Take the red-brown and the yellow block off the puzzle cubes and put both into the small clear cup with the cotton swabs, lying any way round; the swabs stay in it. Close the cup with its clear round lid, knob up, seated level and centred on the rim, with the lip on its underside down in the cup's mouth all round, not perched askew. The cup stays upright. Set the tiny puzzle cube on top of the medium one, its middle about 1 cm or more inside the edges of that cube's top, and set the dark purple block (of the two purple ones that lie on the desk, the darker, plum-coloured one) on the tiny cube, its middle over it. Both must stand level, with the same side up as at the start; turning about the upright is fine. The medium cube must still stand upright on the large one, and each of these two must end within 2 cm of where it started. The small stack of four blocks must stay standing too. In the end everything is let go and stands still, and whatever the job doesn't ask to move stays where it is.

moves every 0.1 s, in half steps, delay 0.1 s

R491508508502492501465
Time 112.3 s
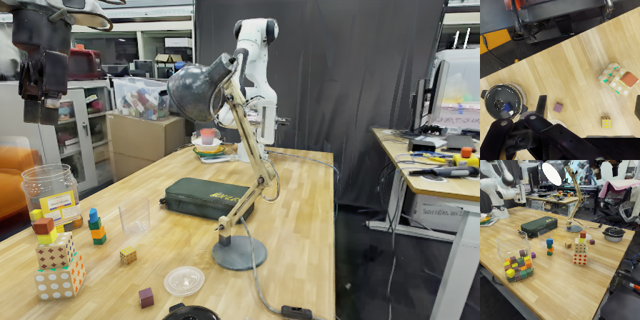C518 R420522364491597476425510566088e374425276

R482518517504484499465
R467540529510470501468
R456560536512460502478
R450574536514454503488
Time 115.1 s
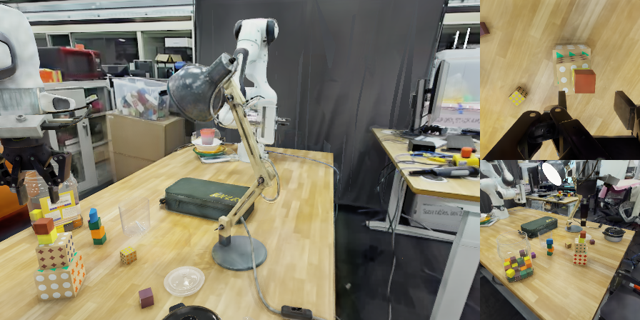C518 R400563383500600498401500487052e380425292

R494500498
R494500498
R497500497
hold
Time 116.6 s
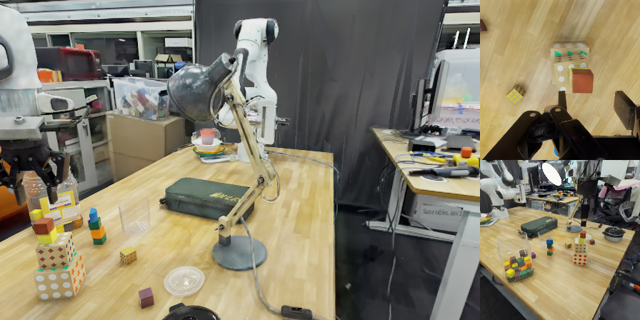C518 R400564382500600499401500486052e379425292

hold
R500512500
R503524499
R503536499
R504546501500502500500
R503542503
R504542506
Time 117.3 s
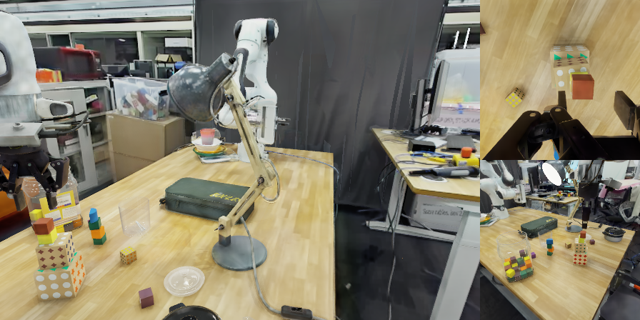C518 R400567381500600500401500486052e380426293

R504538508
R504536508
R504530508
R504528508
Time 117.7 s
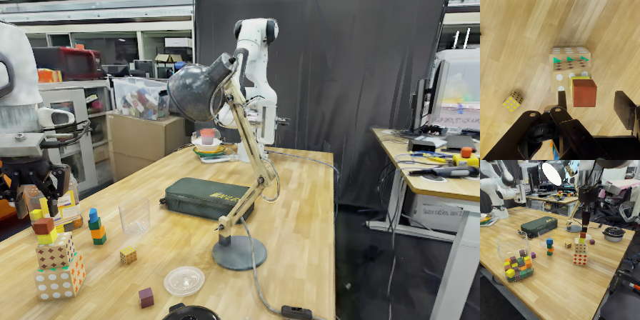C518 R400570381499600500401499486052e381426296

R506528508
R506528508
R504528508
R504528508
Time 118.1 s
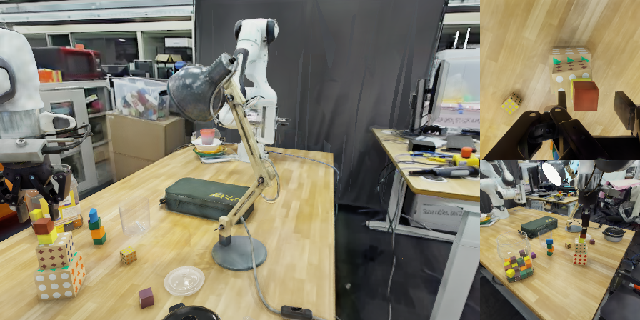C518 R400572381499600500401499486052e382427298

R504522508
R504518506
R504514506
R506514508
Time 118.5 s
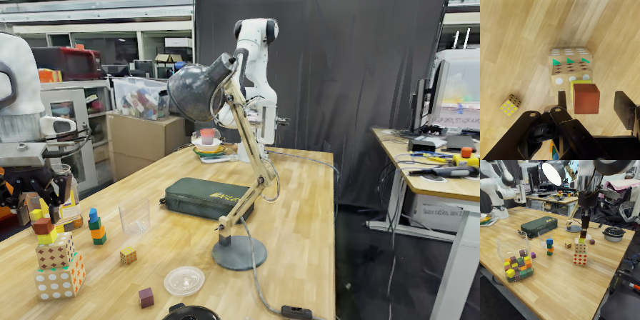C518 R400574381499600500401499486052e382427300

R506514508499500497460
R504512506499500497460
R504508506498502499460
R504504508498502499462
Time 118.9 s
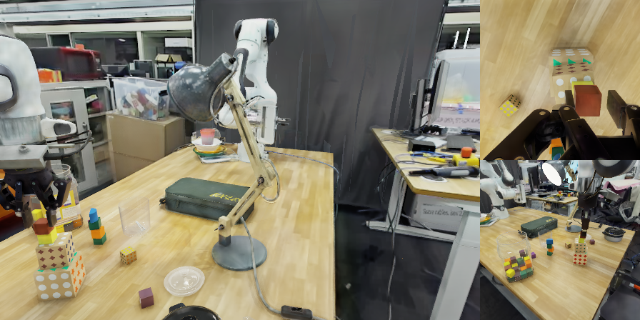C518 R400575381499600499401499486034e382427301

R504500508500502500472
R503500503500502500475
R502500501500502500475
R503500499500502500475
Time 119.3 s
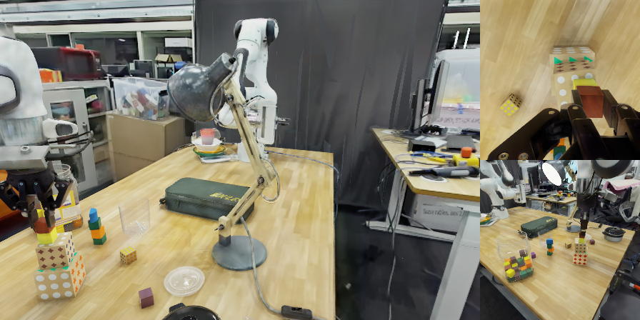C518 R400576382500600500401500486025e383428302

hold
hold
hold
hold
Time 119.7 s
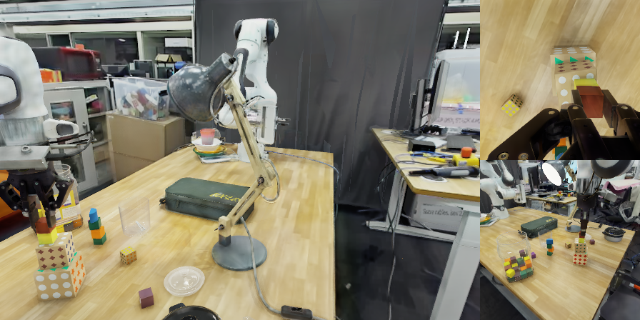C518 R401576382500600500401500487025e383428302

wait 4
R500482500
R499466502
R509456529
R519446551
R519452549
R524464561
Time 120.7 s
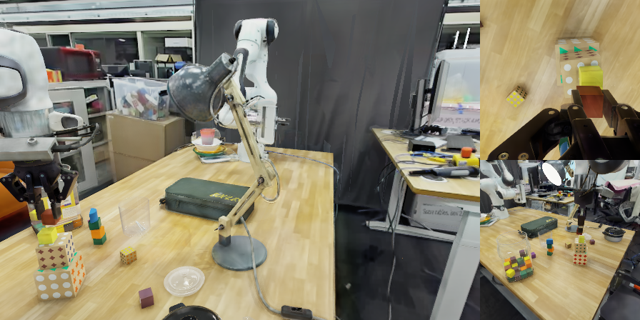C518 R402572387500600501401500488025e383428302

R527480568
R530492580
R533504589493498502490
R536512594493498502490
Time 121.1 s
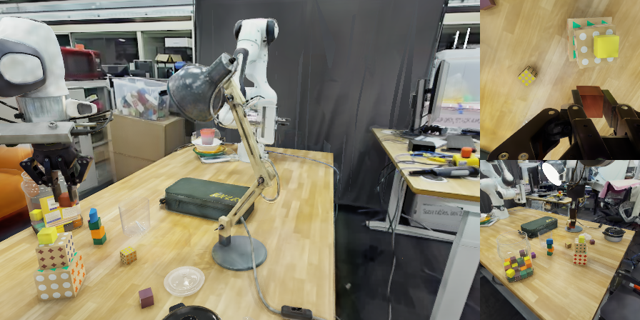C518 R406567397501600502401501487025e385429306

R537516597493498502490
R537520597
R537520597
R535522596
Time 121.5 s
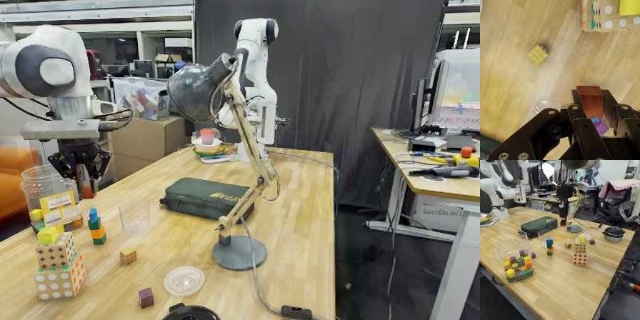C518 R412569410500600501401501487025e389434316

R535524596
R536526594
R532526585
R531530584
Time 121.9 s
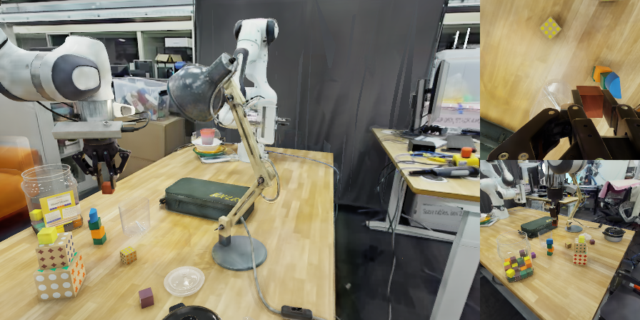C518 R417572424500600501401500487025e393441326

R530530580
R522524565
R519526557
R516524548
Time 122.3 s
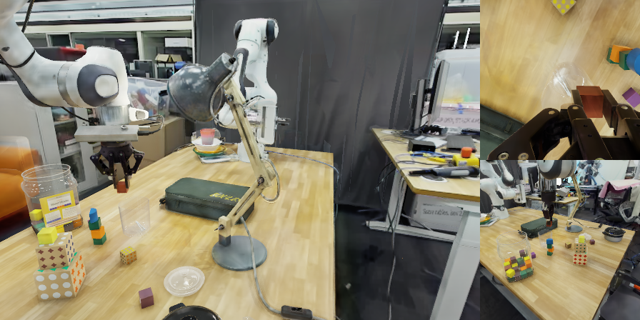C518 R421577434500600501401500488025e397449335

R511520542
R509514530
R505514523
R502514518
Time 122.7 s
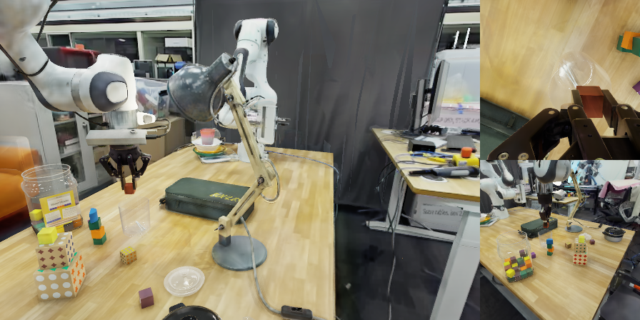C518 R423580440500600501401500488025e399454339

R501514515
R502512513
R501510511
R500510506
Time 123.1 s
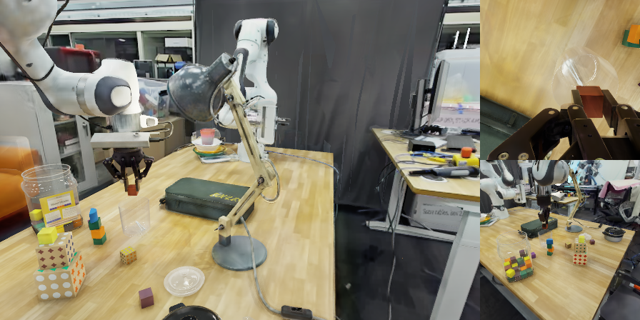C518 R424583442500600501401500488025e399457341

R499512504
R497508501
R496504501
R496500501
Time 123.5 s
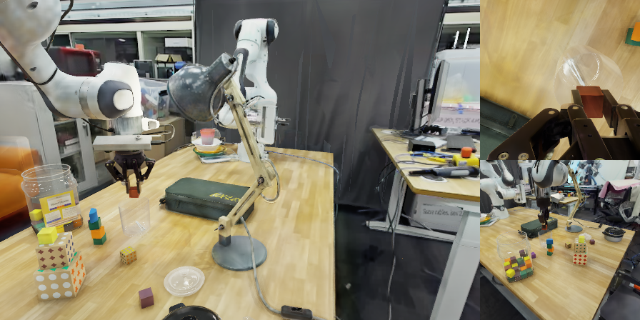C518 R425585443499600500401500488025e400459342

R496496501
R494496498
R494498498
R496500499
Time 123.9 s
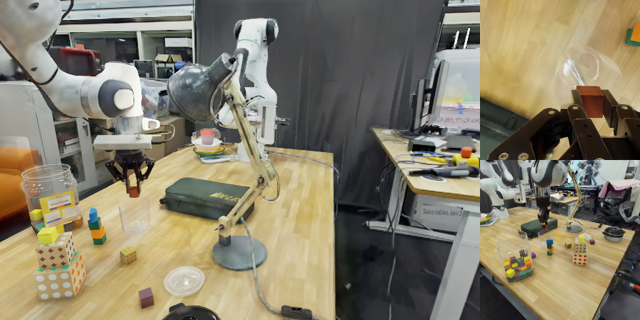C518 R425584443499600499401499488025e400459343

hold
hold
hold
hold
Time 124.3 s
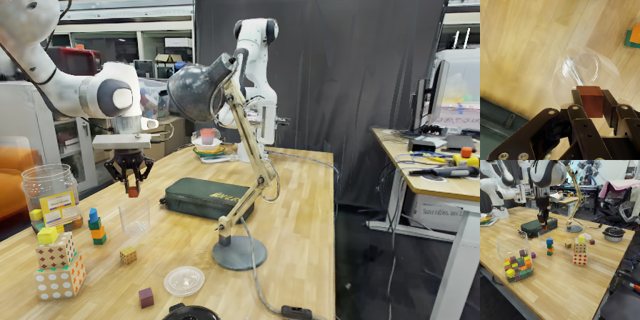C518 R424584443500600499401500486025e399459343

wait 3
R496518501
R496536501
R495556503
R496566507
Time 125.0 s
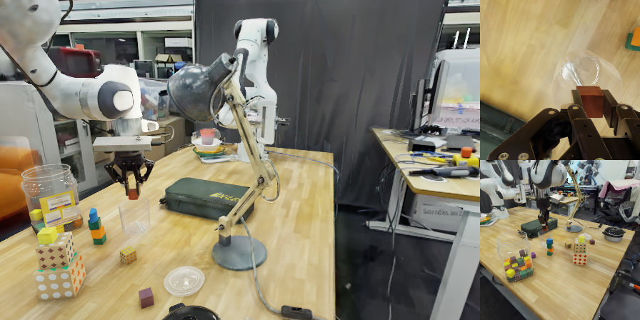C518 R424587442500600497401499486025e399460344

R498556512
R499550515506502500490
R501540515507502498490
R504534514507502498490
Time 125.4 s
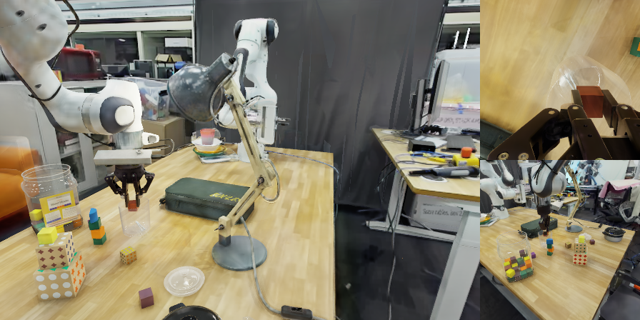C518 R423595442499600496401498486025e400465346

R502524513507502498490
R502520511
R502518511
R502520511
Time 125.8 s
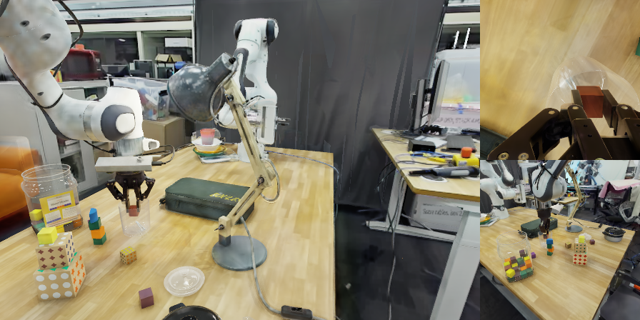C518 R423599442499600497401498486025e401467348

R502520511
R502520511
R502520511
R502514511
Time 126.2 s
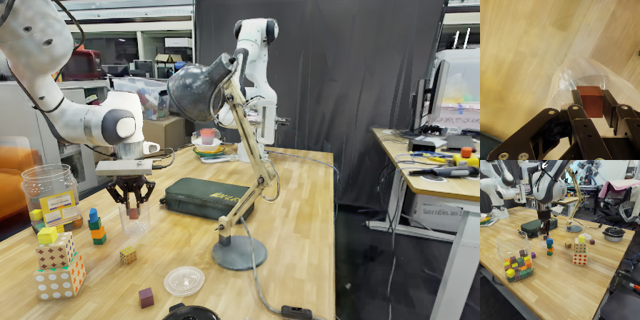C518 R423602442499600497401498486025e401468348

R502508511
R502504511505500497514
R502500511505500497508
R502500507503500497508
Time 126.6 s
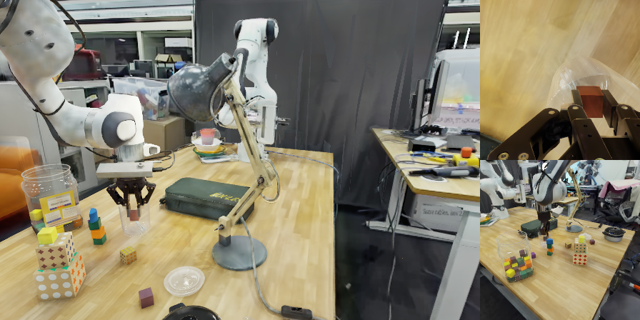C518 R424603442499600498401499486029e401469349

R503502505
hold
hold
hold
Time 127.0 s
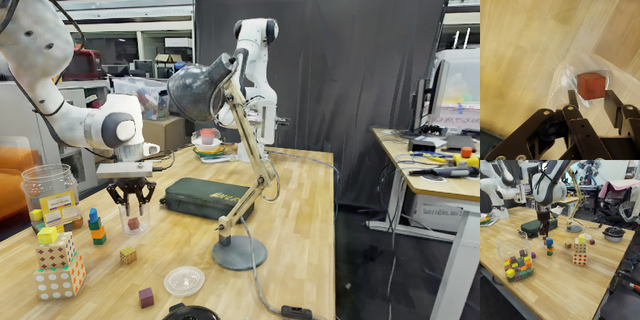C518 R424603443500600499401500486033e401470349

hold
hold
hold
hold
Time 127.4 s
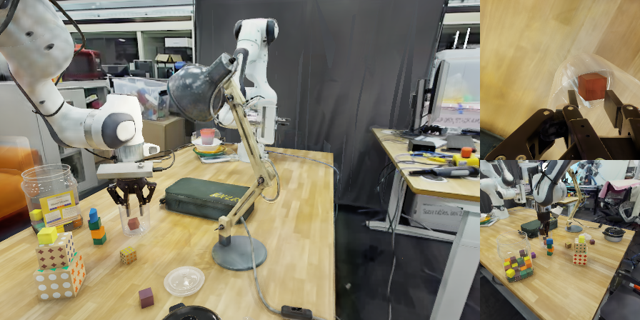C518 R424603443500600499401500486033e401470349

hold
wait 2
R498482499
R498464499
R497432497499500502520
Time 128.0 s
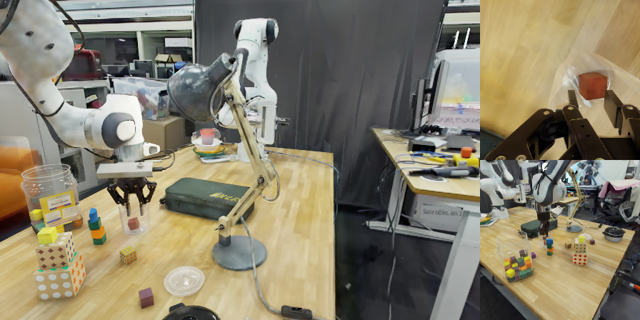C518 R424603444500600499401500487033e401469349

R497404490499500502520
R484388459497500503516
R472384427495498503506
R458400399494498504500
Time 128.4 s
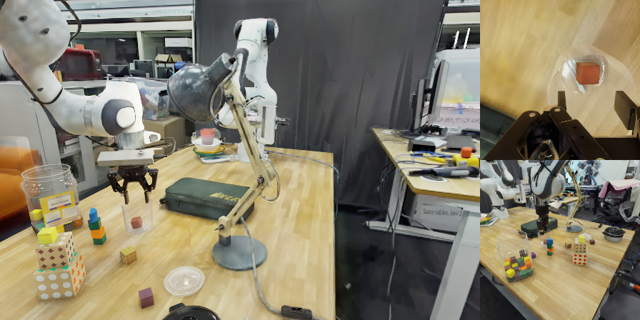C518 R425593446502600502401502486053e400464346

R452418380494498504500
R451430371494498504500
R451440369496498505500
R452444374
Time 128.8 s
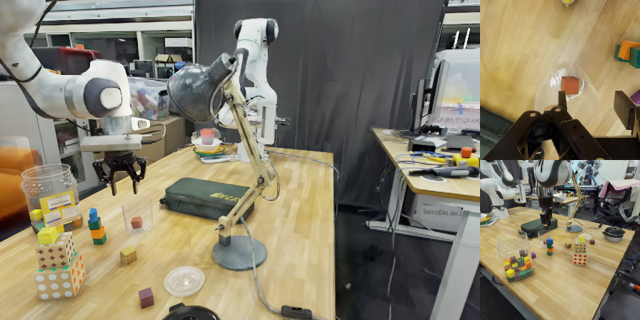C518 R420582435502600499401501485052e396452338

R453446376
R453450376
R453452376
R453454378503500503500
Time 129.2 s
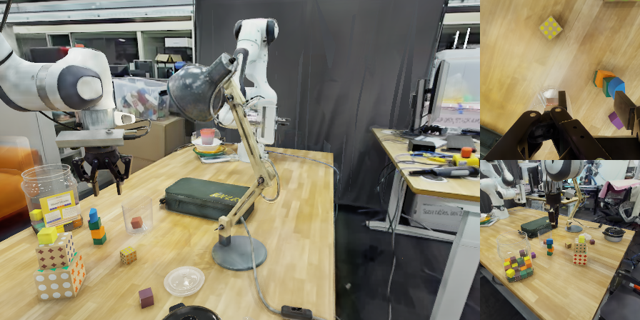C518 R415577421501600498401501484052e393442328

R453456378
R454458379503498503500
R458462388
R459466389
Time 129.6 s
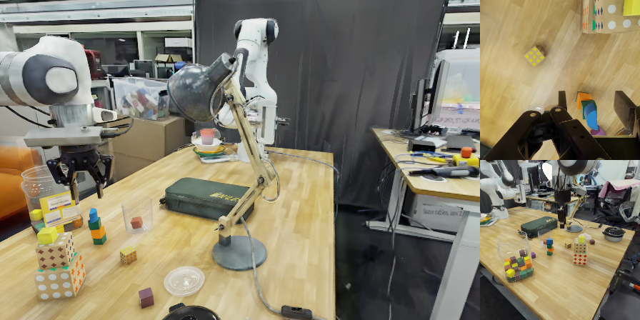C518 R409573407501600498401501483052e389435318

R464472395
R471476410
R474482420
R478486429
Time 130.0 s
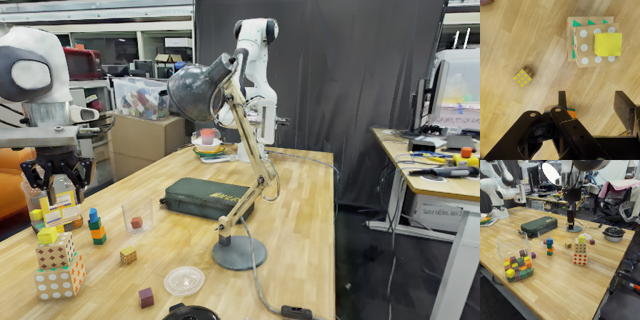C518 R404571396501600498401500484052e385430308

R479488436
R484488448
R488492456
R489494463
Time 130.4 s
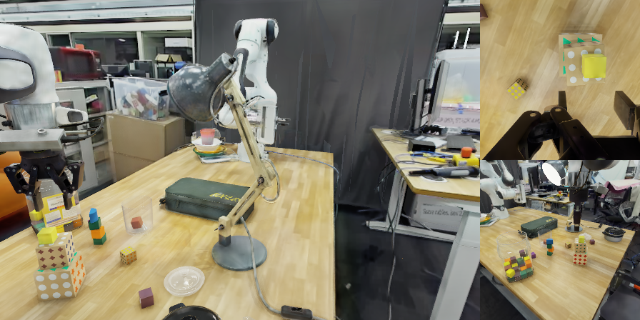C518 R402571389501600498401500484052e383428304

R489498465503496503500
R488498466503496503500
R491496471503496503500
R494498475504496501500
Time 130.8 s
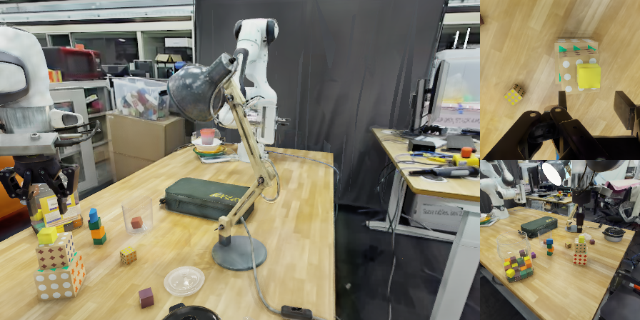C518 R401572386500600498401500484052e383428302

R495502477504494501500
R494500479504494501500
R496496482
R496494486
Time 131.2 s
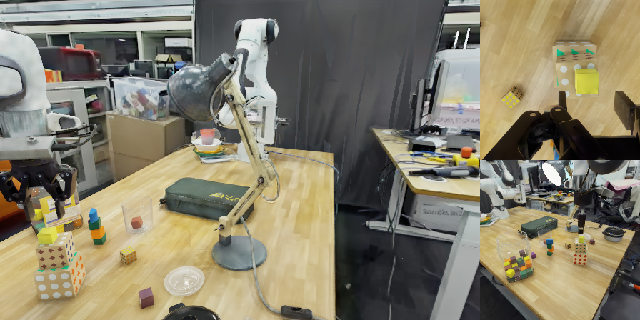C518 R400573385500600498401500484052e383428302

R498492487
R498492487
R498492487
R500492487
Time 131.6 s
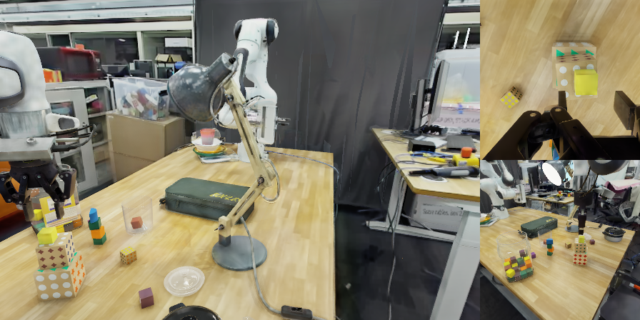C518 R400573384500600498402500483052e383428302

R501490490
R502492494
R501496498
hold
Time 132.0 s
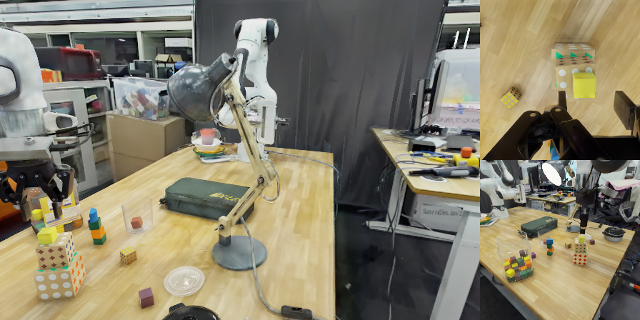C518 R400572383500600500402500481052e382427300

hold
hold
hold
hold
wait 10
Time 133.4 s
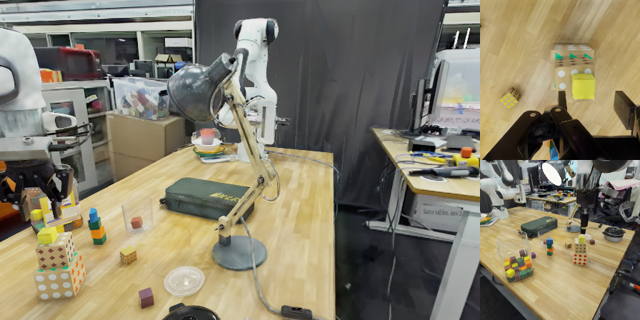C518 R400572383500600499402500481052e382427299

R501500504
hold
hold
hold
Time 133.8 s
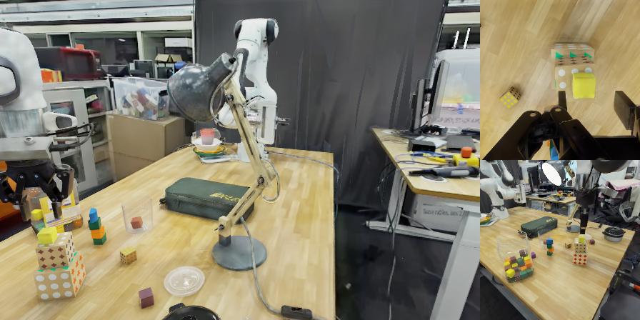C518 R400572383500600499402500481052e382427300

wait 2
R501512498
R501526498
R501524498
R501530496
R503530497
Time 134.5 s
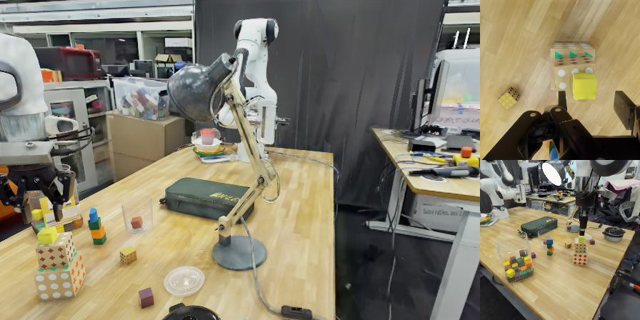C518 R400575383499600500402499481052e383428302

R505528497
R506522496
R506518496
R506518496
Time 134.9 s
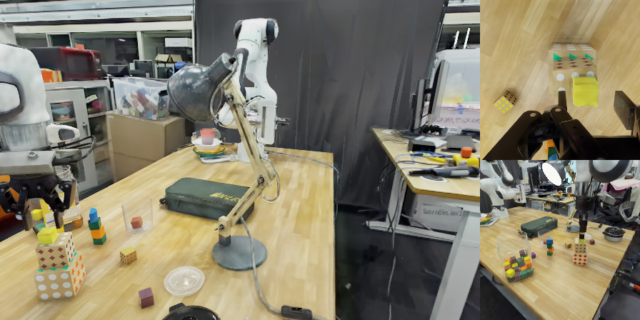C518 R400579383499600500402499482052e384429305

R507518498
R508518496
R508518496
R508512496
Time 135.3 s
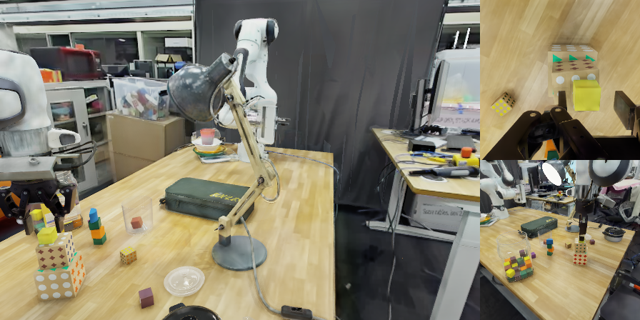C518 R400581383499600500402499481052e385430307

R507506498
R507502498
R507500498
R507500498499500497460
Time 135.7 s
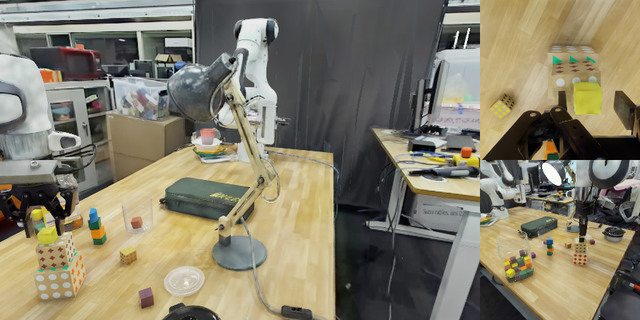C518 R400582383498600500402498481052e386430309

R507500498499500497460
R505500497499500497460
R503500499499502497462
R501500498498500499472
